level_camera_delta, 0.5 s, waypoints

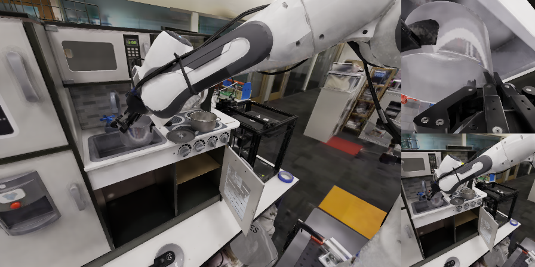R -246 267 501, -57 81 17, -28 1 -96, 5. Camera 859, 2 48 88, 100 -5 0

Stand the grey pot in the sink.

R454532485500500500495
